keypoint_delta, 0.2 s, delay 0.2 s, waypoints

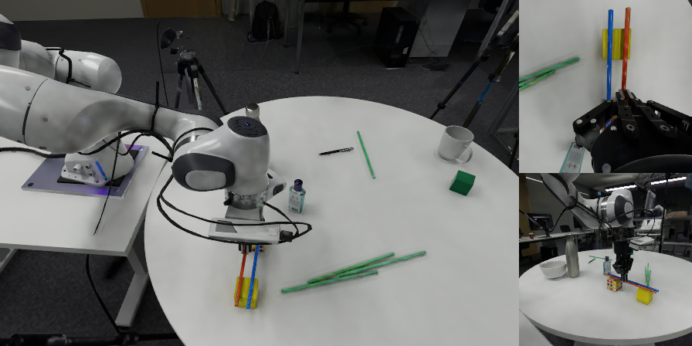R -33 663 431, -2 100 -9, -99 -1 12, 7. Camera 736, 0 69 72, 100 0 0

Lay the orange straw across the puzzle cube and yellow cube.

R500504502495499499509500498
